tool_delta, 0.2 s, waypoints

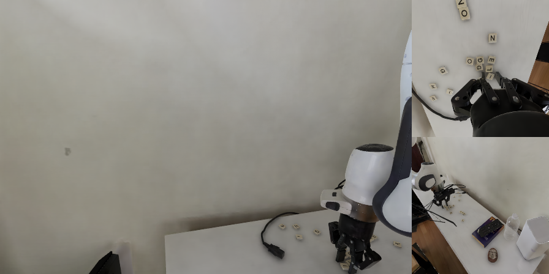R 385 517 464, 0 100 0, 25 0 -97, 36. Camera 529, 0 30 95, 100 1 0

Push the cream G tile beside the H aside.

R507501498500500500501
